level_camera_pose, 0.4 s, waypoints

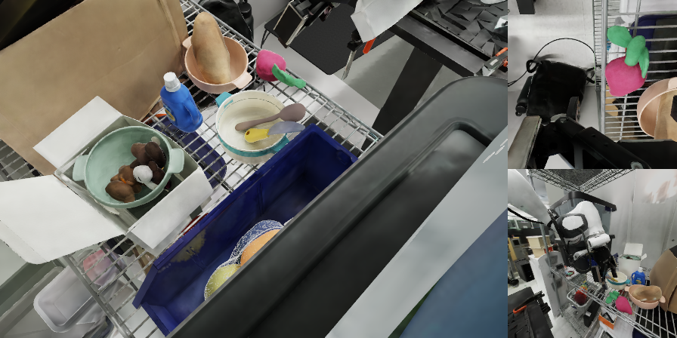R 75 421 475, -25 94 24, -72 -1 -69, 84. Camera 546, -1 89 45, 100 1 0
R519605369475594524428499431084

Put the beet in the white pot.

R515608367469590530425497434084
